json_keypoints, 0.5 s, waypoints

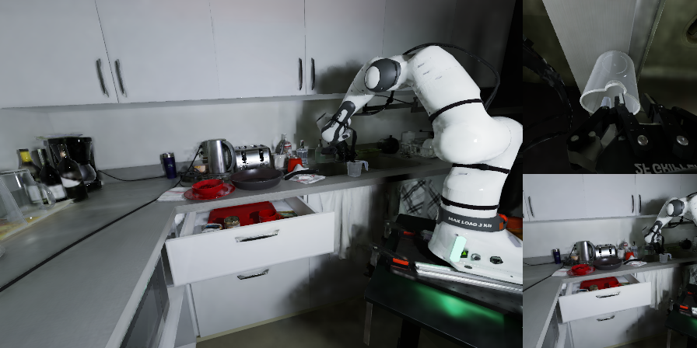R 455 -498 72, -40 -40 -83, 80 -59 -10, 34. Camera 85 759 338, 64 -73 -24, -76 -65 -7
{"arm": {"points": [502.7, -450.0, 170.6, 433.2, -481.7, 74.3, 476.0, -513.6, 68.9]}}

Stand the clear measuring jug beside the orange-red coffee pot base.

{"arm": {"points": [505.2, -451.2, 174.4, 449.9, -493.5, 76.2, 465.9, -505.4, 74.4]}}
